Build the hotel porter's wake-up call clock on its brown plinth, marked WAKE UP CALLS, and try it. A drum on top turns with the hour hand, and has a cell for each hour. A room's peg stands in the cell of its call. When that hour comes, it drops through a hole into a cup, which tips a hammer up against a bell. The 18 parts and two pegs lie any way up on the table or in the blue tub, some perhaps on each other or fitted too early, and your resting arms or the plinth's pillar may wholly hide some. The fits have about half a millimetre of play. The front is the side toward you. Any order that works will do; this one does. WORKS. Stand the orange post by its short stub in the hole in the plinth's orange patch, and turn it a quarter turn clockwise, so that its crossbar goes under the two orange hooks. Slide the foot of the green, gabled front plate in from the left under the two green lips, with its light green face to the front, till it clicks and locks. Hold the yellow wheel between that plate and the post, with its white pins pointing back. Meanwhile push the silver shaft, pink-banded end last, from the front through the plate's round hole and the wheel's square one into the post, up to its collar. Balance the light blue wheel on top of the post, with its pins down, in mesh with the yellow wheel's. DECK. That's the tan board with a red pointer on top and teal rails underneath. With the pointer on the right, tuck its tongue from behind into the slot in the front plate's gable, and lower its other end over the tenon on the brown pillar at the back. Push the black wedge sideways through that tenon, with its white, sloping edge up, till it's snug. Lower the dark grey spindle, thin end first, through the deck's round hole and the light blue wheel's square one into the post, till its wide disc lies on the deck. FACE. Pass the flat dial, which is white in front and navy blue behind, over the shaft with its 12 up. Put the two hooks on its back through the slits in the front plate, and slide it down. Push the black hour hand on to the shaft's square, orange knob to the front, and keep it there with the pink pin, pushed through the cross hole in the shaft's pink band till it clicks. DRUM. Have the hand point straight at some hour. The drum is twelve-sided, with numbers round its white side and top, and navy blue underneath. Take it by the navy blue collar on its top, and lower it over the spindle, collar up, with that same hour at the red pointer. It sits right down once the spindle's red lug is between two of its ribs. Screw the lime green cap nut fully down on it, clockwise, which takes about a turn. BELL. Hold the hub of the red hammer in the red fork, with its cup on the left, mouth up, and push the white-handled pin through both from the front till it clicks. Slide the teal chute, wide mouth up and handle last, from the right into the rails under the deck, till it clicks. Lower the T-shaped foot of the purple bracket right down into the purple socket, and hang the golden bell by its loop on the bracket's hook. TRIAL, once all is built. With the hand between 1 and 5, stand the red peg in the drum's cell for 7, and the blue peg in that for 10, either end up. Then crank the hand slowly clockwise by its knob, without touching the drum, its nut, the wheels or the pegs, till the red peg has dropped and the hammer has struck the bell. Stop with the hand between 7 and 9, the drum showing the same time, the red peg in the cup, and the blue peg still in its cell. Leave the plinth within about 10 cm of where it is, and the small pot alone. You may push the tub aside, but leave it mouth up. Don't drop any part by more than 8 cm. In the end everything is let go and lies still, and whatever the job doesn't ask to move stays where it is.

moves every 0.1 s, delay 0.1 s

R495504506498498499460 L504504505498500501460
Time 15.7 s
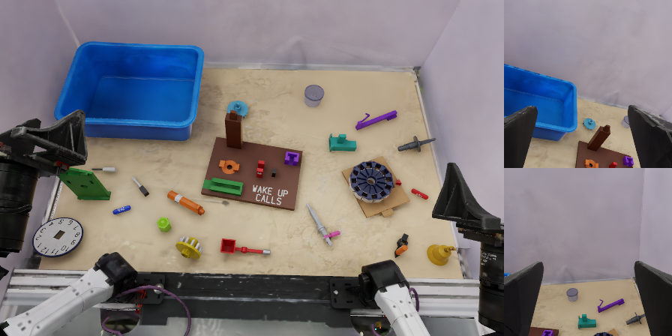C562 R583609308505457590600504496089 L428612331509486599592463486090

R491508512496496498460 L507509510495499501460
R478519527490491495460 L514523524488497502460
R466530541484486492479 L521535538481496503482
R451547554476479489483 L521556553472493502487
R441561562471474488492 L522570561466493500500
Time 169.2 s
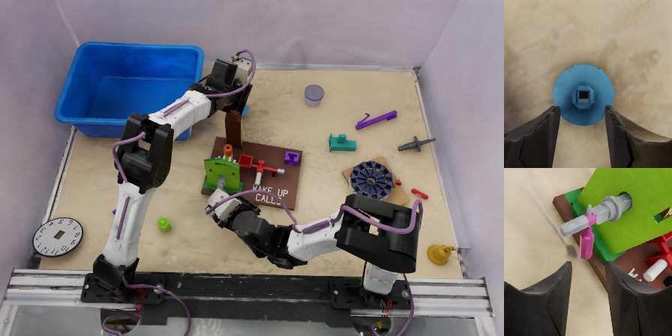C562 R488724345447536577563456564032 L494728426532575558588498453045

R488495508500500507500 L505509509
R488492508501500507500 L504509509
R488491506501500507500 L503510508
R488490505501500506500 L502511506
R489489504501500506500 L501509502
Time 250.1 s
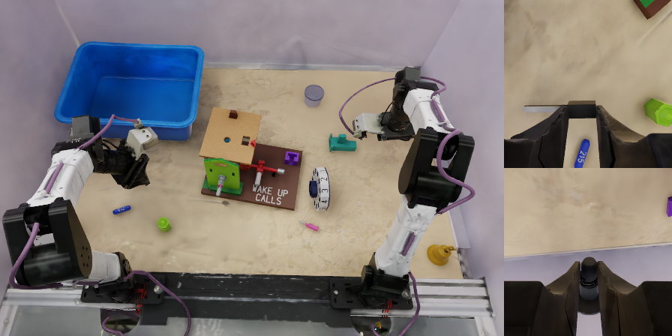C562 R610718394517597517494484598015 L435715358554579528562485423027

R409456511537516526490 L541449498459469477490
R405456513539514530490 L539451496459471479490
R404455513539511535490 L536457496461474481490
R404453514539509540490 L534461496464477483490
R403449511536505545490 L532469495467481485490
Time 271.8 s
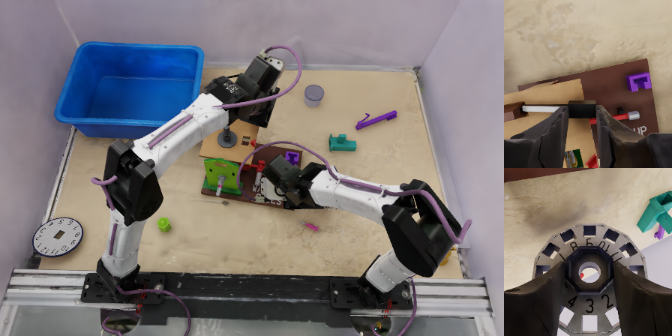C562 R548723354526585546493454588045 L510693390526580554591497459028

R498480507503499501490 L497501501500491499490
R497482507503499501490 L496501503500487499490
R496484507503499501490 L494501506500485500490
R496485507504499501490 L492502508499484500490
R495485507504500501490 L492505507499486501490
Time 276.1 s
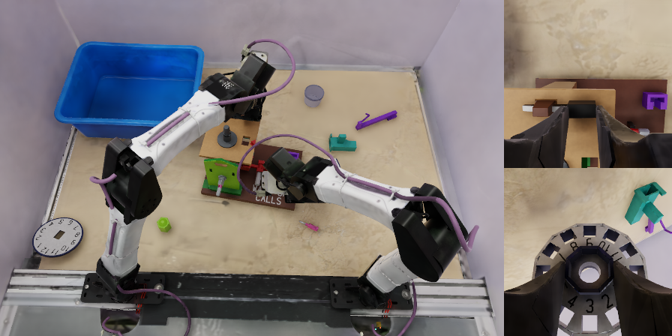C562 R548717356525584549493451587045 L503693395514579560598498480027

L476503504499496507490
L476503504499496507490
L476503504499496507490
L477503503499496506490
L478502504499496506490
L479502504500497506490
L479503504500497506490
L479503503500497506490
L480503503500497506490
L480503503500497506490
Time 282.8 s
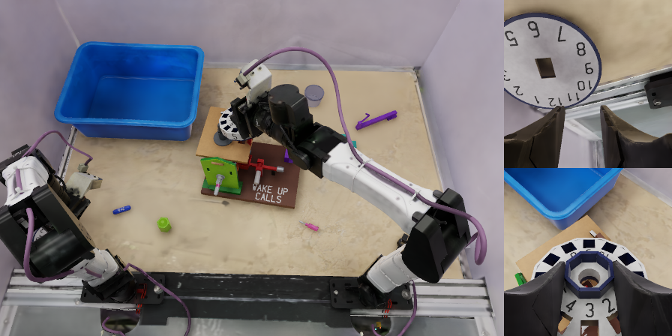C562 R495670380440532573575493565045 L387723319499598479590492458035

R466502495500490509490 L505501512505500498500
R466502494500490509490 L504500507503499498500
R466502494501490509490 L502499503
R466502494500490509490 L501499501
R466502495500490509490
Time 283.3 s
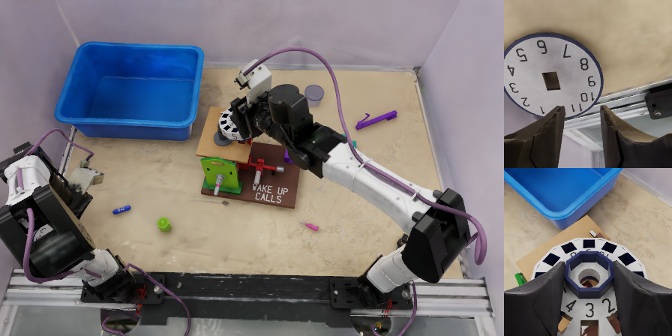C562 R495670380440532573575493565045 L388724323501599485590493457035

R466502494500490509490 L499498500
R466502494500490509490 L499498500
R466502495500490509490 L499498500
R466502494500490509490 L499498500
R466502494500490509490 L499498500
R466502494500490509490
R466502494500490509490
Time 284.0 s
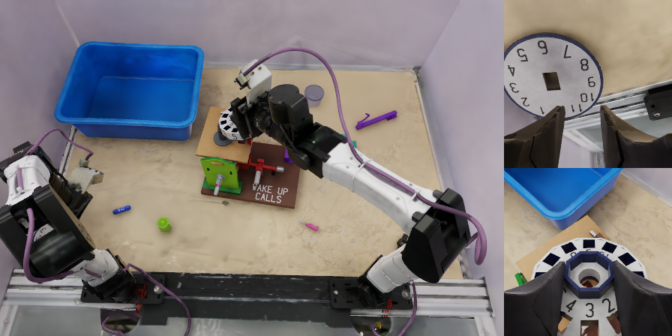C562 R495670380440532573575493565045 L388723323501599485590493458035

R466502494500490509490
R500500500500500500490 L500500500
hold
R498500499
R489499501501498504490
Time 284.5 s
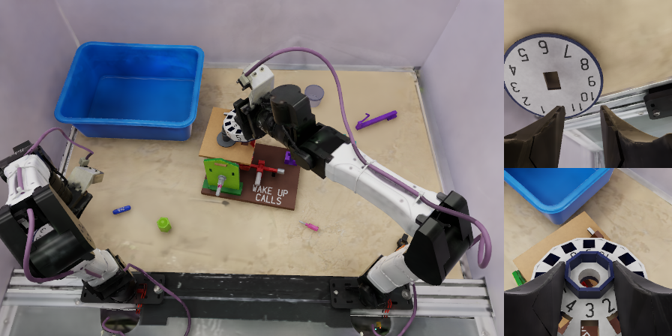C562 R497671379443535574577491564045 L389723323501599485590493457035

R487497501501497504490
R487497500501497504490
R486493500502496506490 L499504499500498501527
R487489499504495508490 L499507499500496501527
R487484498506494510490 L498511498500495502520
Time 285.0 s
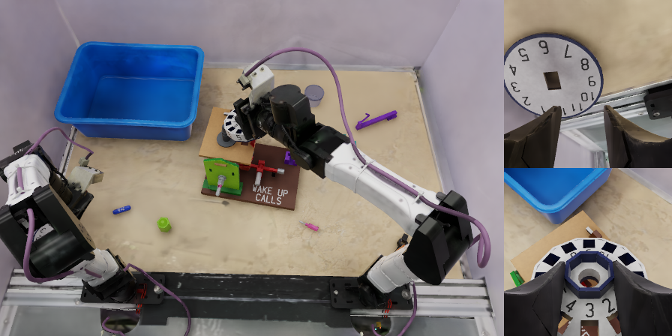C562 R498671380443535574577491563045 L389723323501599485590493457042

R488478497508493513490 L498515498500494503500
R487474496509493515490 L498518496499494502500
R485469496511492517490 L499521494498494502500
R483466495512492518490 L499520493498496501500
R480463494513491520490 L499520493499497501500
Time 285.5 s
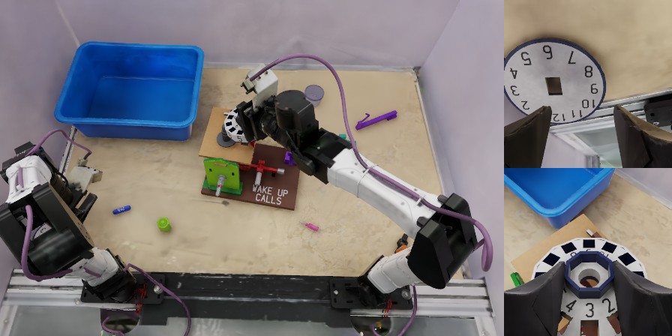C562 R498671379441530575577492564045 L388726324499599486593495463062

R478461495514490521490 L499517493
R475458495515490523490 L500516493
R471457495516489524490 L500513493
R468455494517489525490 L500511493
R465456494517489525490 L500510493
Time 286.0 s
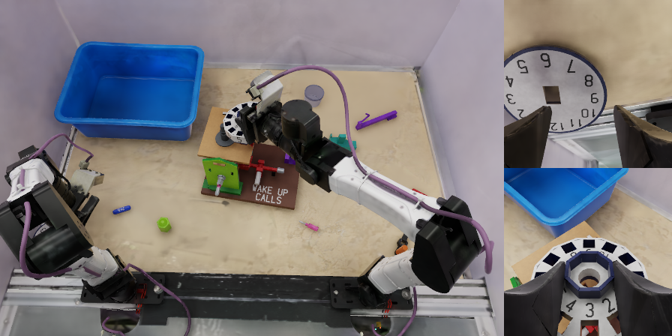C562 R498671379438519576576492564045 L388729324499599487593496463062

R461459493516488525490 L500509492
R467468492513491520490 L501509492
R475471495512494518490 L501509491
R481476496510496515490 L501507492
R485482496509497512490 L500504495
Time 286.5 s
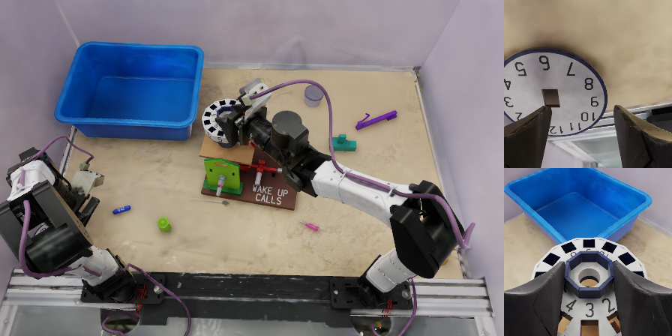C562 R486671379430503571571497571045 L388730324499599487593496464062

R491485496507498509490 L499501499
R495485496505498508490
R498479496505499508490
R499479496504499507490
R499480497504499506490
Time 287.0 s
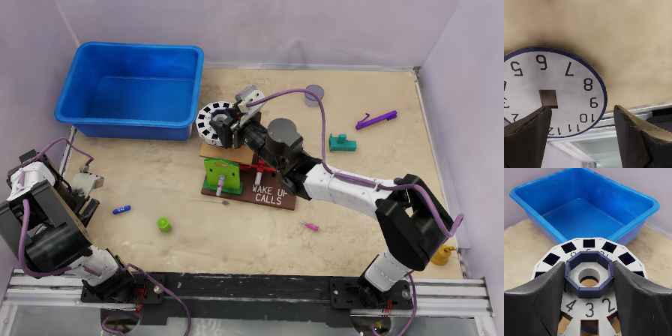C562 R483674379428498569569497572045 L388731323499599486594496465062

R498480496504498506490
R498480496504498506490
R498480497504499506490
R499481497504499506490
R499483497503499505490
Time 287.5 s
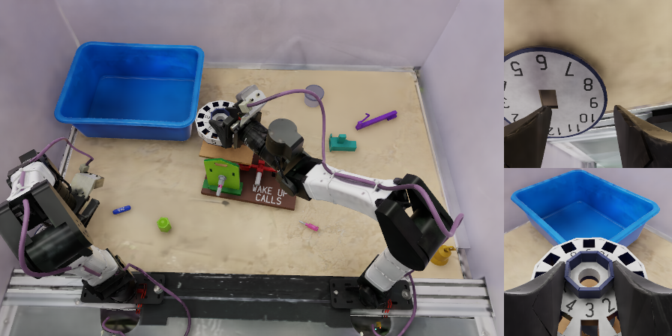C562 R482673379428496569569498572045 L388731323499599486594496465062

R500487498502499503490
R501491498
R501493498
R501494499
R501494499
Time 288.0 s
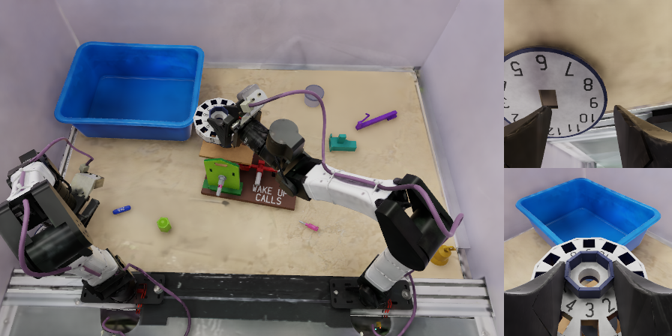C562 R482671378428493569569499572045 L388731323499599486594496465062

R501494499
R501494500
R501496500
hold
hold
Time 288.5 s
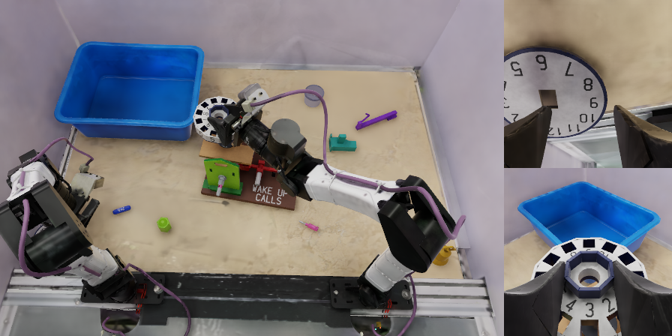C562 R482669378427491568569499573045 L388731323499599486594496465062

R500501501
hold
hold
hold
hold
hold
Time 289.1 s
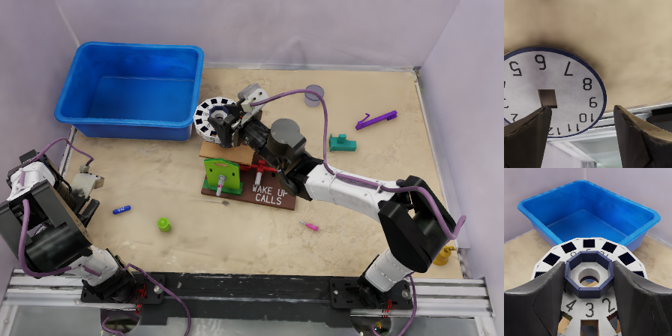C562 R482669378427492568569499573045 L388731322499599485593496465062

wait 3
R502502501 L499502500
R504503502500501499490 L499504499499501500500
R506504503500502498490 L498505498
R508505503500502498490 L498506498
R509505502500503497490 L498507498
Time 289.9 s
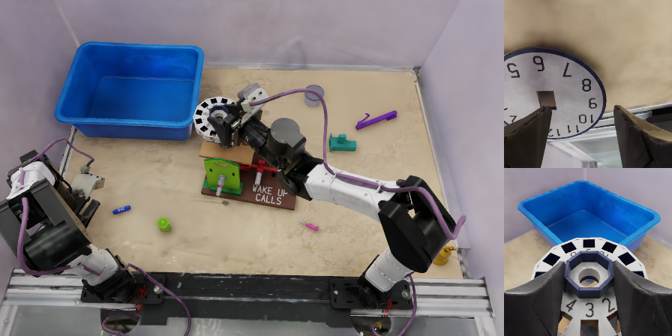C562 R482669378427492568569499573045 L388732322499599484593495464062

R510506502500503497490 L498508498
R510508502500503497490 L497508499
R509511503500503497490 L497508500
R508515503500503497490 L496507501
R508518503500503497490 L497507501
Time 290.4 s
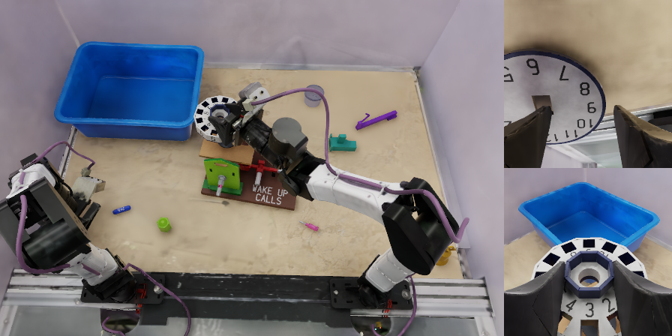C562 R483667377427492568569499573045 L388734321500599484593494464062

R508520503499502496490 L497505501
R507519504500502497490 L498504501
R507515504500502497490 L498502501
R506514504500502497490 L498502501
R506514503500502498490 L498502500
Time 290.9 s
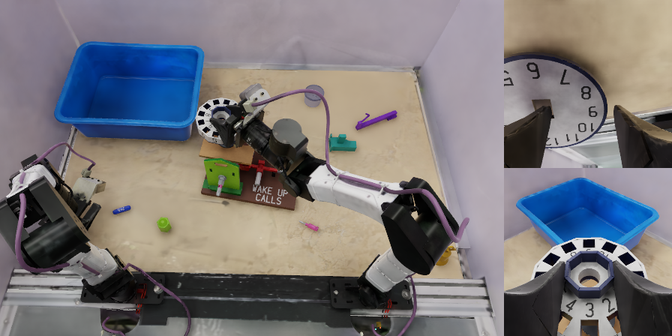C562 R483669378428493569569498572045 L388735321500599484593495464062

R506514503500502498490 L498502500
R506514503500502498490 L498502500
R505512503500502498490
R502506502
R500501502
hold
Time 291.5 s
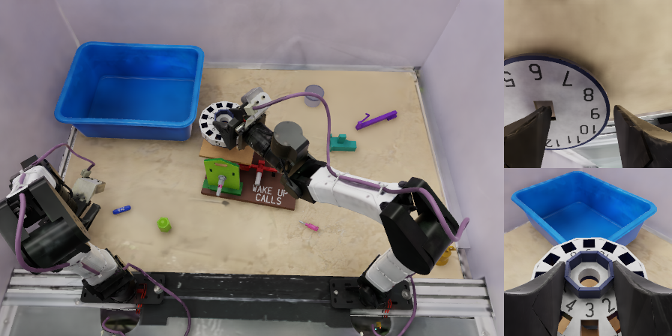C562 R485673378428495569570497572045 L387735321499599485593496464062

R500502501
R500504501
R499505501
R499505501
R499504500
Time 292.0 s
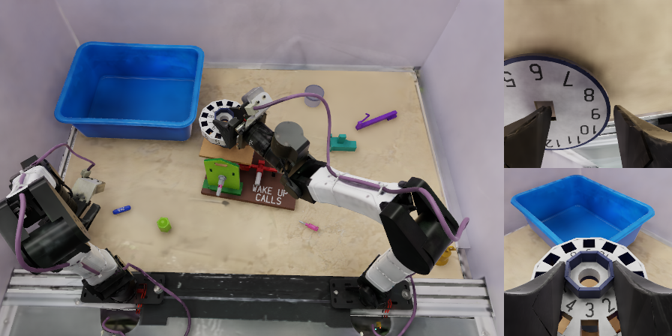C562 R485672378429493570570497571045 L387735321499599485593496464062

R499502500
hold
hold
R501501499 L501500500500500500476
L501500500500500500476
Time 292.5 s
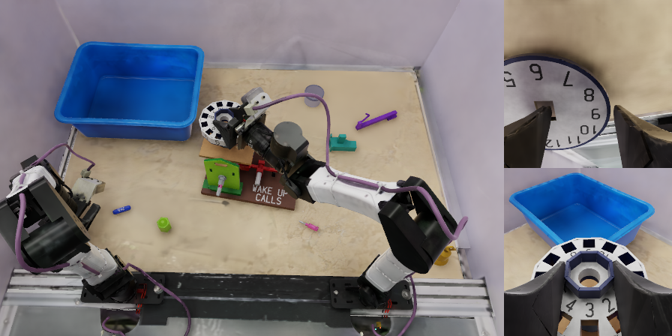C562 R485673378429494570570497571045 L387735321499599485593496464062

R502501500 L501500500500500500483
R502501499 L501500500500500500487
R503503500501500500490 L501500500500500500487
R503504500 L501500500500500500487
R502505500 L501500500
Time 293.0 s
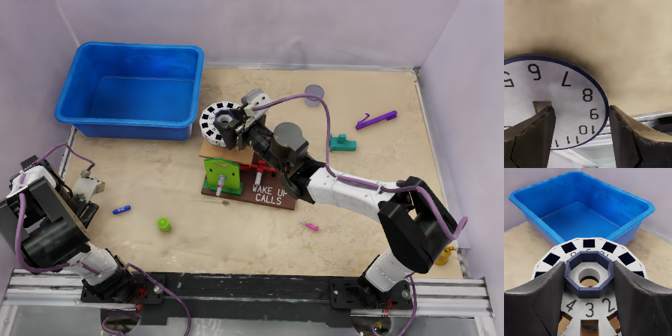C562 R485674378429495570570497571045 L387735321499599485593496464052

R501503501
R501503501
R501504501
R501505501
R500505501
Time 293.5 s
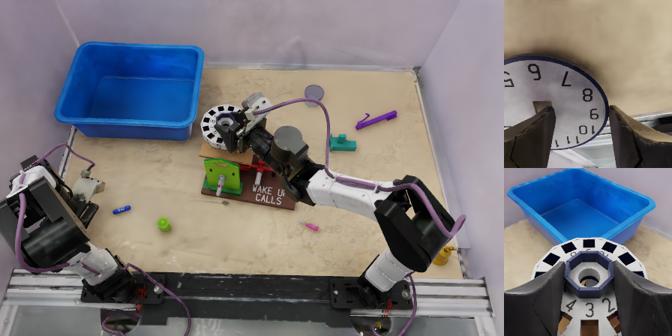C562 R485676378429495570570497571045 L387735321499599485593496464052

R500503501
hold
R501498501
R501496501
R501497501
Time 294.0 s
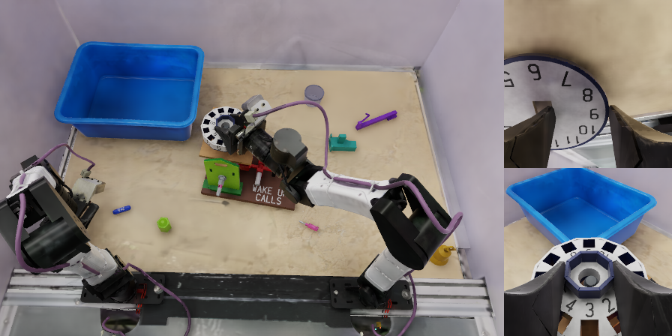C562 R485678378429495570570497571045 L387735321498599485593496464052

R501498501
hold
hold
hold
hold
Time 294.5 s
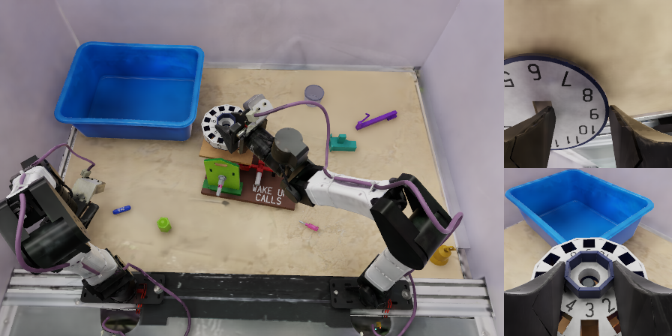C562 R486677378429493570571496571045 L387735321498599485593496464052

hold
R499501498 L500498500
R498502497 L500496500
R498503497 L500493500
R498503497 L501490500
R499504498 L502487501
R499506499 L502484504
R499508499 L501483506
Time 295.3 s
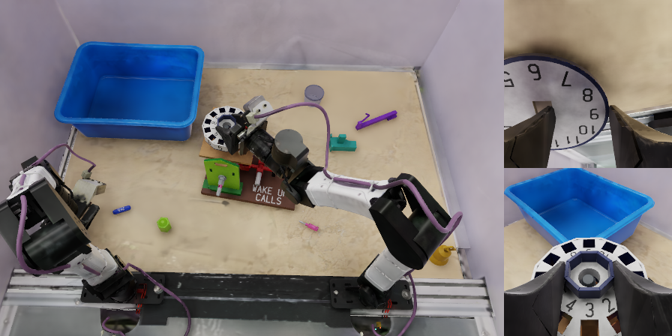C562 R486679378429494570571496571045 L388734319500599483593494464052

R498509499 L501481509
R498509499 L500480511503500501490
R498512500 L499479512503500502490
R499515500 L498480512504499502490
R499515499 L498481512503499502490
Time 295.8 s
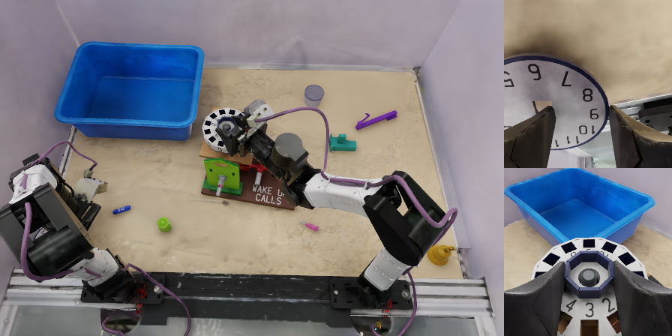C562 R486681378429492570571496571045 L390731319501598482593493464052

R499510499 L497484511503499502490
R499508499 L496487511503500502490
R499508499 L495489511504500502490
R499508499 L495490511504500502490
R499508500 L494490512504500502490
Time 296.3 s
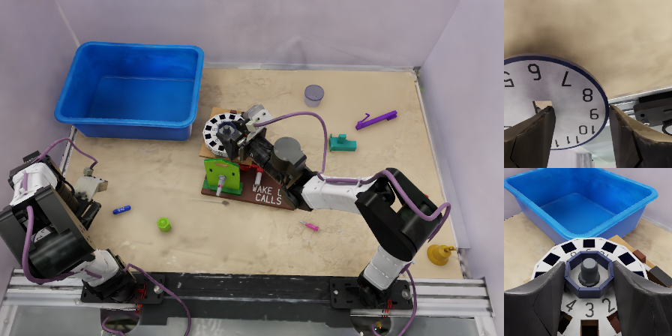C562 R486686378429494570570496571045 L391729319501598481593492464052

R500508501 L494490512504500502490
R500507501 L495492511504500502490
R500504499 L497495507503500501490
R499504499 L500498503
R499504499
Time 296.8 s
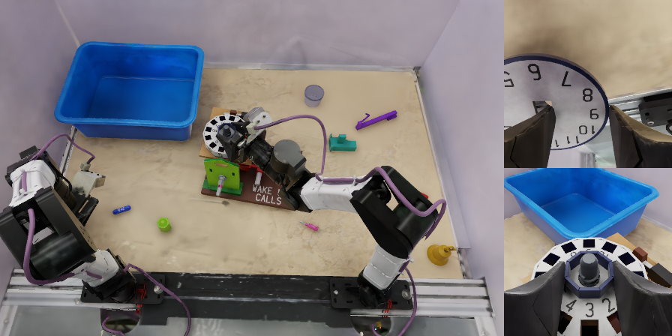C562 R486687378429493570570496571045 L390727321499599484593495464052

R499504499
R499504499
R499504499
R499504499
R499504500
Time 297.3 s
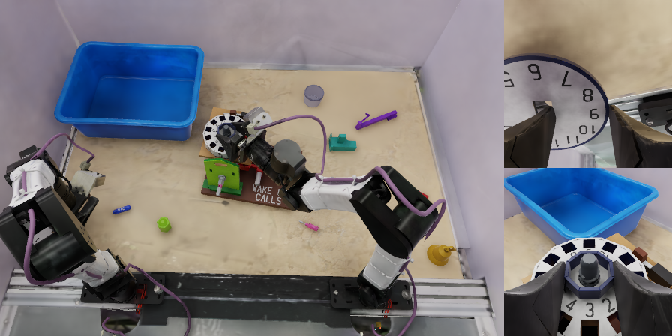C562 R486687378429492570570496571045 L390726322499599485593495464052

R500503500
R500503500
R500503500
R500503500
R500501500498500499518 L506495497497501502490
R500498501498500499518 L513489494495502503490
R500498500498500499516 L526477496495511505490
L534467497495518506490
R501497498498500498500 L544464500497532504490
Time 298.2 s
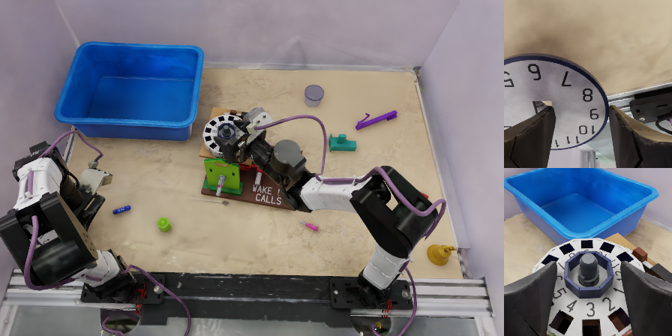C562 R486687378429492570570496571062 L394725322498599484592495460052

R503495497497500498500 L549465501498541501490
R505490494497499498500 L552473499498550497490
R507484491 L552478498498557495490
R510477487500496500500 L551484497499560493490
R512473483502493502500 L551487498500562492490
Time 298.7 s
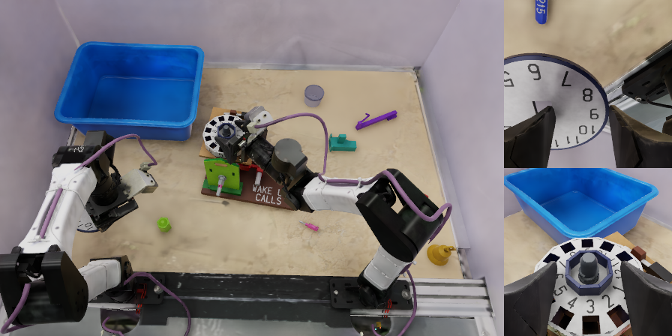C562 R486686378429494570570496571062 L413712324489599492558500418052

R518474476503489502500 L552490497501562492490
R523476469504485502500 L552491497503563491490
R530484458503480500500 L554494496504563491490
R534490448503476499500 L554496495506563491490
R534508441494474498500 L555499494507563492490
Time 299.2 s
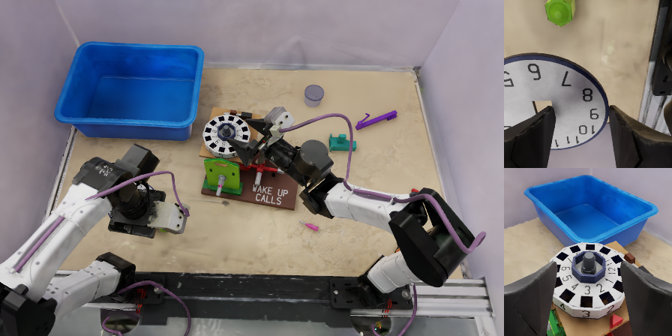C562 R496676369422487561562493578062 L433707322498600503475503403052

R532523437484473499500 L555502493509562493490
R525540438471473499500 L555507493510560495490
R521551439462473499500 L555512494511558497490
R514557443455474498500 L554519496512554501490
R509559444451475497500 L553522498514550503490
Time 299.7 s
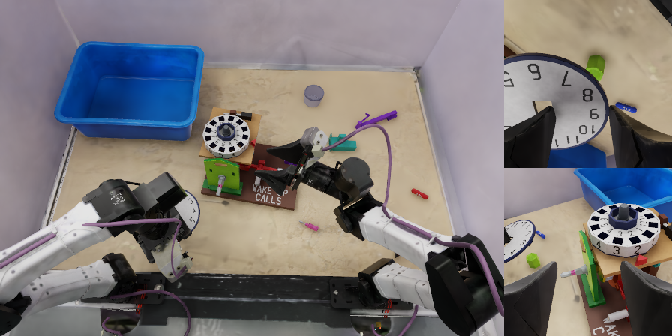C562 R509683350409494541540508591062 L450706318512599510416515448052

R505557445448476496500 L552526502517542505490
R503555445446476495500 L551529505519536507490
R504552448446479494500 L548528508519527506490
R505549450447481493500 L546525509519521504490
R507540454452484493500 L535524509516514501490
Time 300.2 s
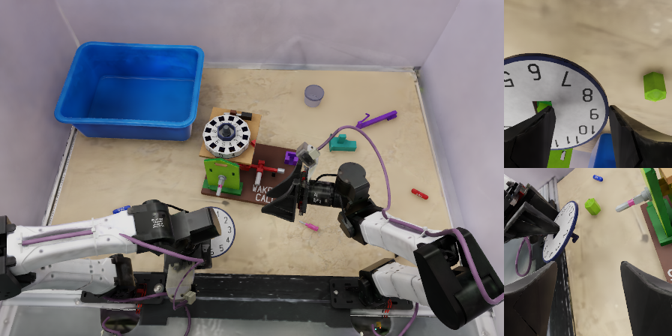C562 R510702334402512516520556581062 L467715316511598517401512496052

R507534459456487494500 L525523507513509499490
R506528466464490495500 L511522507509505500490
R504525470471493496500 L502521506506504502490
R500518478480495497500 L500515506505503502490
R497510485489496499500 L499512505504503502490
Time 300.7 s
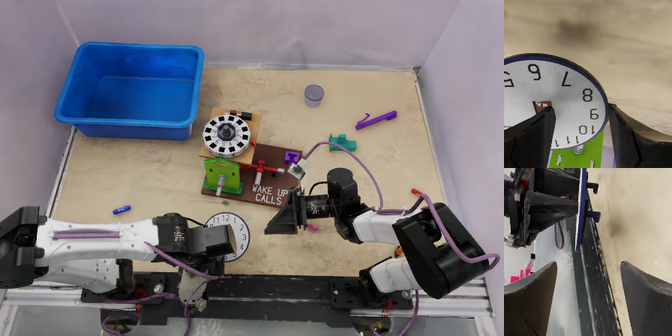C562 R511714324402520499516583554062 L475720316513596524401512506052

R496504489494496501500 L499509505504502502490
R497503489495496501500 L498509505504502502490
R499502490495497500500 L497509504504502503490
R500501491496497500500 L497509504504502503490
R500499491496497500500 L497508503503502503490
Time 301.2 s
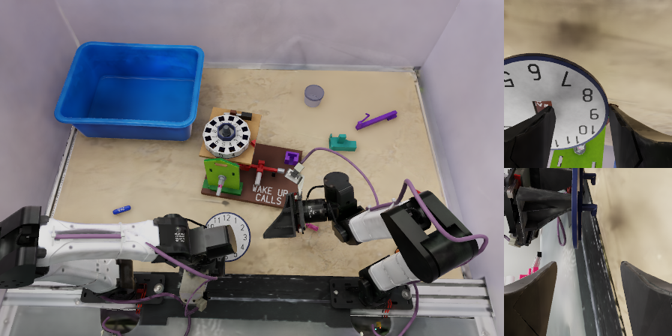C562 R511718322402521496517587547062 L475721316514596525401513507052

R500499492496497500500 L499505502
R500500491496497500500 L501501502
R500500491496497500500
R500500492497498500500
R500500494497498500500
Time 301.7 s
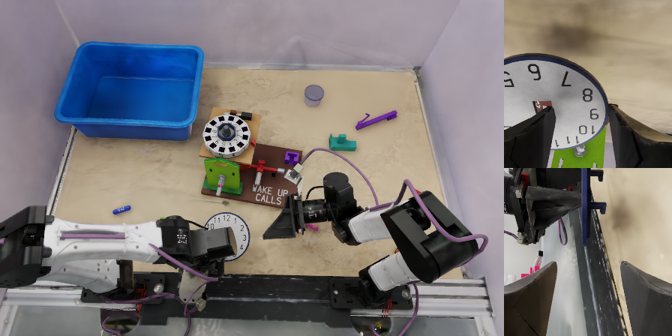C562 R510718321402521495516587546062 L475723317513595528401510509052

R500499497
R500499499
hold
hold
hold
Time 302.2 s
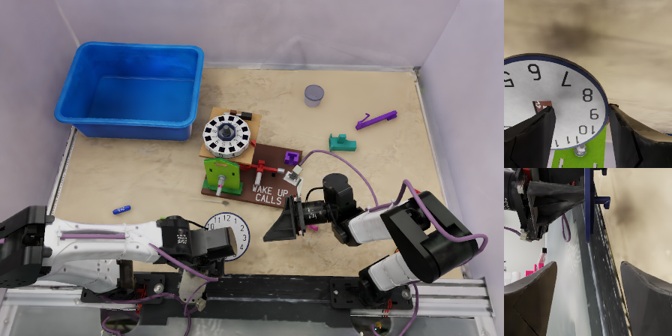C562 R510718320402520493515588544062 L475723317512595528401510510052

hold
R497500501500500500462
R493501500500500500462
R487502500500500500472
R483502502
